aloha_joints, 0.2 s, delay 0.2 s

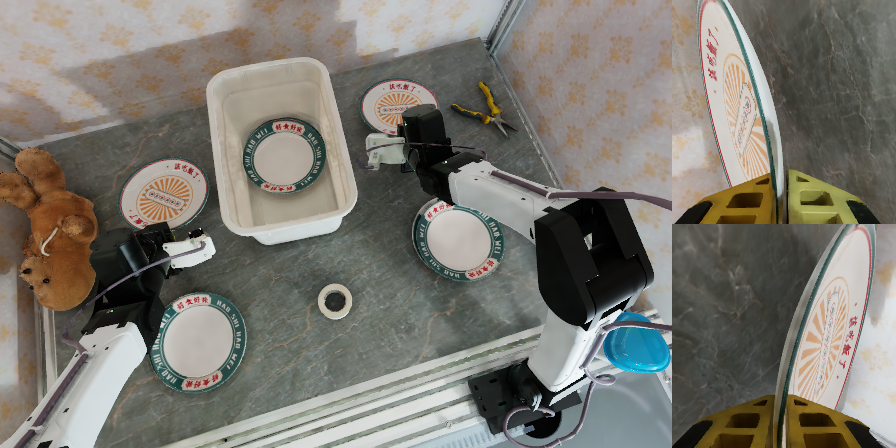R joints 9 120 75 2 16 -80, 539 -260 53, 73 -15 -66, 66 -7 75, 5. L joints -1 102 51 12 0 92, 463 271 76, 77 -6 -63, -63 5 -77, 4. Camera 177 13 753, 29 -9 -95, -29 -96 0
[-0.015, 1.779, 0.895, 0.203, 0.004, 1.601, 0.05, 0.162, 2.101, 1.306, 0.041, 0.275, -1.400, 0.05]

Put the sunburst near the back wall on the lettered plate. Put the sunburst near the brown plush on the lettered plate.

[-0.018, 1.764, 0.894, 0.300, 0.002, 1.597, 0.00, 0.162, 2.062, 1.312, 0.152, 0.288, -1.404, 0.00]
